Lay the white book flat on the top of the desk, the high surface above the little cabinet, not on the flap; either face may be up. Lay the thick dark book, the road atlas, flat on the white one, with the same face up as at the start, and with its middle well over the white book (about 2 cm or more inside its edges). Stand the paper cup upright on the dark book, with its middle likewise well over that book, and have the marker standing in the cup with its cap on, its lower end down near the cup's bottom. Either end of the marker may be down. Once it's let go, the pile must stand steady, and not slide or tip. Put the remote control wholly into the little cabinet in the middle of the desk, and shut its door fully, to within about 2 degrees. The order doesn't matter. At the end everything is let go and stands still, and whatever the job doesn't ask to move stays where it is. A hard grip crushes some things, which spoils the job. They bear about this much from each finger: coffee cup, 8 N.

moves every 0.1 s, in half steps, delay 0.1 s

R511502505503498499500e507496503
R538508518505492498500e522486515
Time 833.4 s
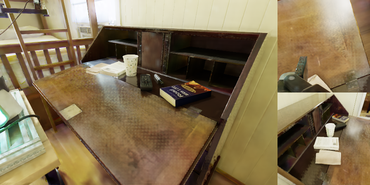C528 R380495440480598507451484586088e343425327

R581520539512486497500e549474532
R632540557517476493500e579460553
R678566568519470489500e609452579
R708594571517462484500e630450598
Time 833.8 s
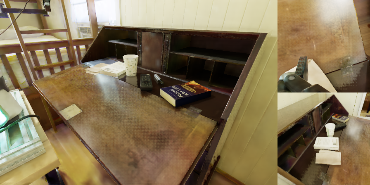C528 R395498446484598514444479580088e349422332

R726622564513458477500e641456617
R733640552507454472500e643468628
R729648536502452468500e636482634
R714642521497452465500e622494629
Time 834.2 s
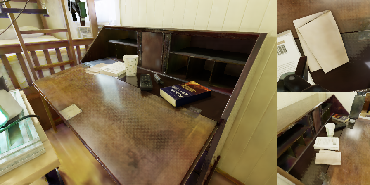C528 R429517452494598519427482566088e366417345

R691624509494456466500e603506618
R654598503492462470500e581510599
R608564505493472477500e554512572
R564530511494482484500e532508544
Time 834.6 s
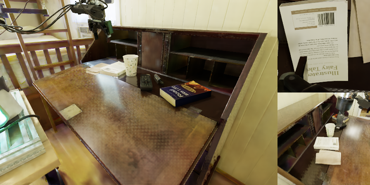C528 R453535450505599516414496552088e379417359

R533506514498488490500
R518492513499492493500
R513488511500494496500
R513490506
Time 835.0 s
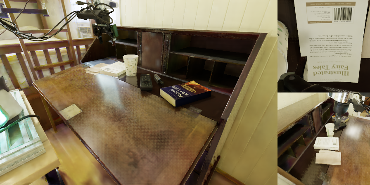C528 R456537451507599515413499548088e381418363

R513492504
R510494503
R507496503
hold
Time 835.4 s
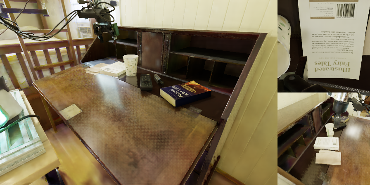C528 R457536452508598516412500547088e382418363

hold
hold
hold
hold
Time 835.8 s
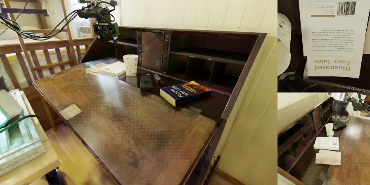C528 R457536452508598516412500547088e382418363

hold
hold
hold
R510516520504500497460
R522532542508500497460
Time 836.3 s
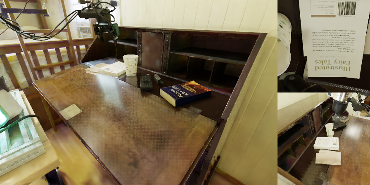C528 R457536452509598516412500547085e383418365

R533548565512500494460
R528544558511502496465
R531550564513502495475
R535550570515502496484
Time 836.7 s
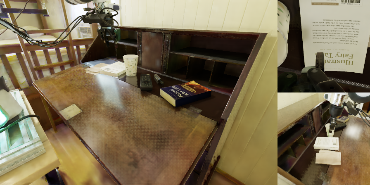C528 R461542459511598519411501546046e385420372

R540552579518502495494
R530540563513502495500
R532544567513502495500
R534546572516502494500
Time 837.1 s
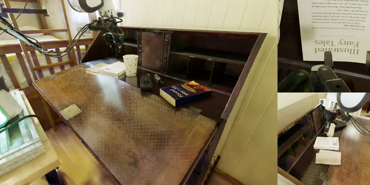C528 R466548467514596524411501546040e389424381

R539550581519502493500
R532540562513502495500
R538546560513502495500
R542546565516504494500
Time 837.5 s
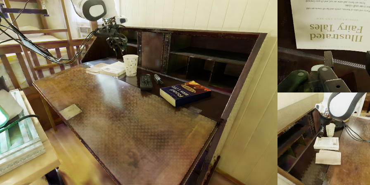C528 R470555477516594529411502545040e394429390

R547550573519504493500
R538540556515504496500
R539546558515504496500
R541548562518504495500
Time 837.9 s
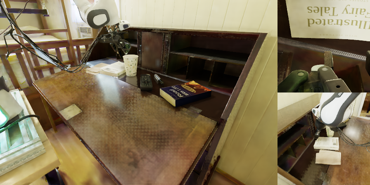C528 R474561485519592534411501545040e399435396

R544548565518504495500
R535560548515504496500
R526568528511506496500
R512560503504506502500
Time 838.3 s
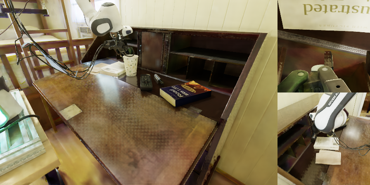C528 R478569492520590539410501544040e404442401

R501546485497506505500
R489522468489506508500
R482504454483506512500
R475494441478506514500
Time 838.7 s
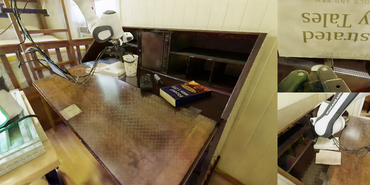C528 R477576489518592534410501544040e405445404

R464492432474506517500
R469490441481506513500
R468490438481508513500
R466492437482508514500
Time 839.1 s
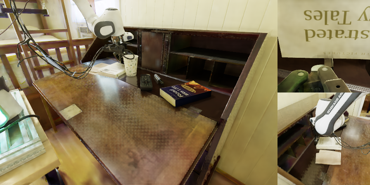C528 R475576484513596524410501544040e401444405

R465494434482508514500
R469494445487506509500
R470494448489506510500
R468494451489506508500
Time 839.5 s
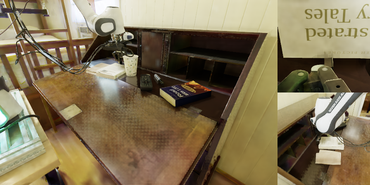C528 R473576480510598517410501544040e400442405

R468494451489506508500
R469492454489508508500
R469492454489508508500
R468492456489508508500
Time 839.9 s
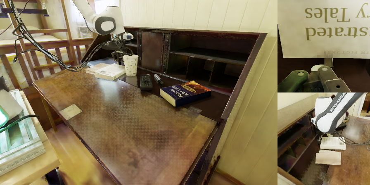C528 R472576476508599513410501544040e399442404

R471492459492506507500
R474492466495506506500
R477492469497506505500
R478492472497508505500
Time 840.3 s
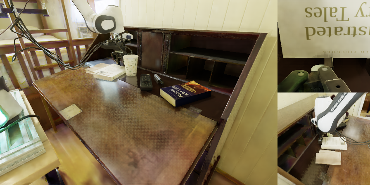C528 R471576475506599510410501544040e398441404

R480492473497508505500
R479492474498506504500
R482490478498506504500
R485492484
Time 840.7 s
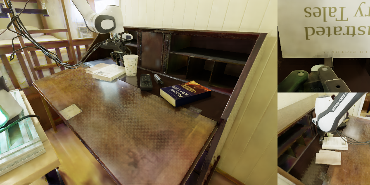C528 R469576472505599509411501546040e398440403

R490494493
R496496500
R500498504
R504502506
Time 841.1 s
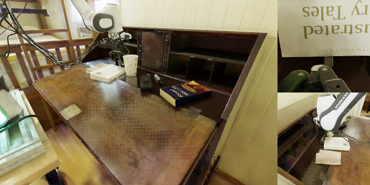C528 R467575471504600508412500547040e397438402

R505502504
R506502505
R506502505
R506502505
R506502505
R506502505
R506502505
R506502505
R505502504
R505504503
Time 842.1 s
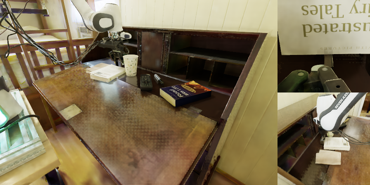C528 R467574471505600509412500547040e397438402

R504504502
R504506502
R502504501
hold
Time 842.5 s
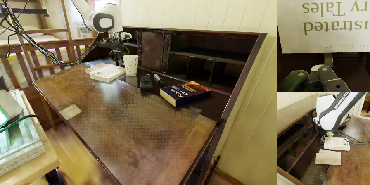C528 R468575471505600508412500547040e397439402

R497476507511510505512
R491448514522522510512
R482428514532534517509
R473414509539538521500
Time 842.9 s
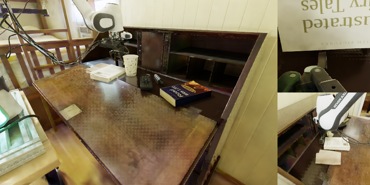C528 R469572473503599513415496553052e397437400

R460420487541540522500
R447430462541540522500
R439446438541538520500
R436458421541538517500
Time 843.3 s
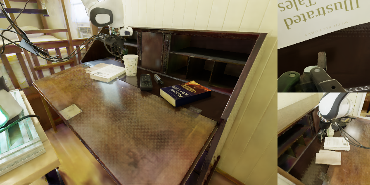C528 R465564473496595531430475567052e397432392

R435464409539538516500
R436466403537538515500
R438466402535538515500
R441468401536540513500
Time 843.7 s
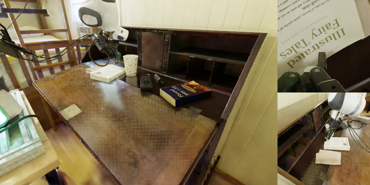C528 R458561461495585552450453573052e394426381

R441470401534540512500
R439472400535538515500
R441476401535538515500
R444476400537538515500
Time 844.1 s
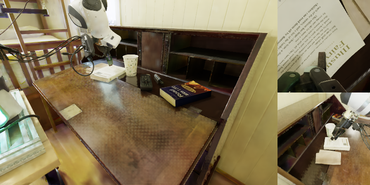C528 R453560451499577564468439572052e391422374

R449480398538540514500
R452482397536542513500
R452486397536542513500
R451488399535542515500
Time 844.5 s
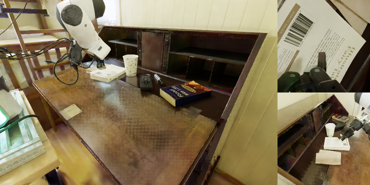C528 R448559439505564576488425564052e388420366

R452492402535542515500
R456494406535544515500
R465494430525534508500
R474510452523532507500
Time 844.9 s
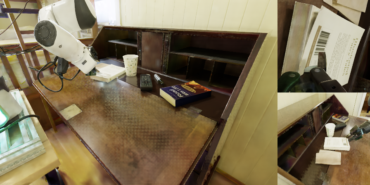C528 R443560427515552584507414551052e388419361

R482522473523530507500
R486532482519528507500
R490546484510522507500
R494550486503516504500
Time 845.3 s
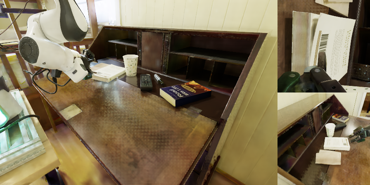C528 R442562426523541588516409538052e393420363

R496546489499512502500
R500540491498510499500
R502536492498510499500
R501534494498508499500
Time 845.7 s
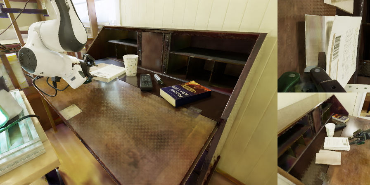C528 R442565426525540588518409536052e398423367

R498534495497508501500
R498532495496506500500
R496526494496506500500
R494520495496504498500
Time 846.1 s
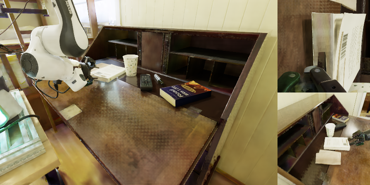C528 R443568427526539588519408535052e401425370

R492516494496504498500
R492514494495504497500
R492512494495506497500
R492510494496504500500
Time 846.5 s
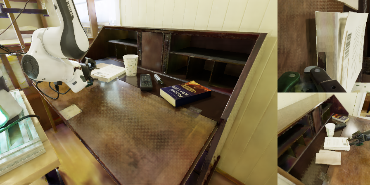C528 R443569427527539588519408535052e402426371

R490508493
R491504491
R497502492
R498498495
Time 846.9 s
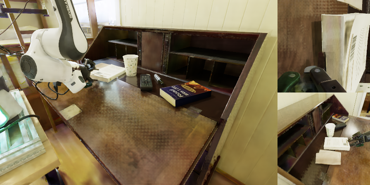C528 R441570426527541587520409537052e403426372

R501496498
R500494500
R502494501
R502494501
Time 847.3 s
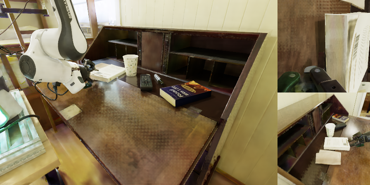C528 R442570426527541587520409537052e403426371

R502494501
R502494501
R500494500
hold
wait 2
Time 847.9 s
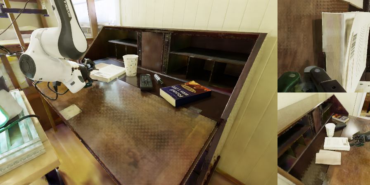C528 R442570426528541587519409537052e402425371

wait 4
R500506500
R500512500
R500516500
R499522502
R499526502
R501530503
R503532504
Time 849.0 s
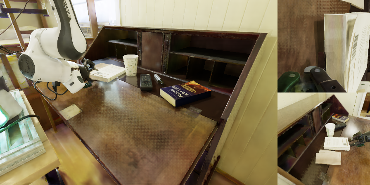C528 R441571425527542587520409537052e403426371

R505534504
R508536506
R510536507
R510536507
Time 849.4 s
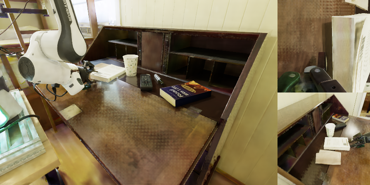C528 R440573425527542587521409537052e405427373

R510536507
R500500500500500500500
hold
hold
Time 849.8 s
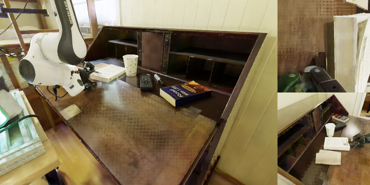C528 R441573425528541587521409536052e406428373

hold
R501500507
R504502515
R506500520
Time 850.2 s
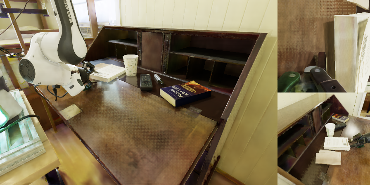C528 R441573426527541587520409536052e405428373

R508500526
R508502524
R510502525
R509502527
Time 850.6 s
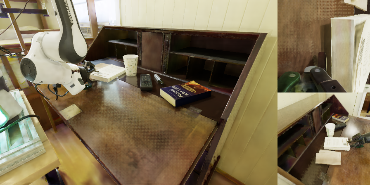C528 R441572427528541587520409536052e405427374

R510502525
R508504521
R507504517
R506504514
